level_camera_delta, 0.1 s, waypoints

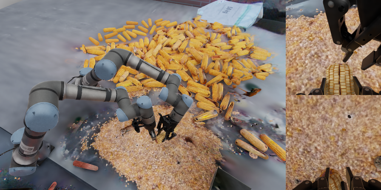R 60 1005 568, 18 98 -11, -24 15 96, 33. L 111 1020 567, -46 82 -34, -61 -1 79, 50. Camera 1114, 0 73 68, 100 0 0

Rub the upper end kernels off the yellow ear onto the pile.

R504498497492498494499 L501499500500501499460
